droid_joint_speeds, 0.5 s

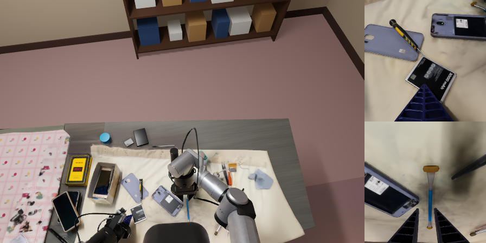R joints -66 -16 50 -54 -65 96 -47, 339 -60 43, -26 1 -97, 3 -100 -2, 25. L joints 21 54 -23 -120 37 19 98, 278 201 41, 61 -46 -64, -60 -80 0, 0. Camera 65 -45 1320, 48 -2 -88, -5 -100 -1

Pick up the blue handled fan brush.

[-0.01, -0.03, 0.05, -0.02, -0.05, -0.02, 0.02, 0.77, 0.00, 0.00, 0.00, 0.00, 0.00, 0.00, 0.00, 1.00]
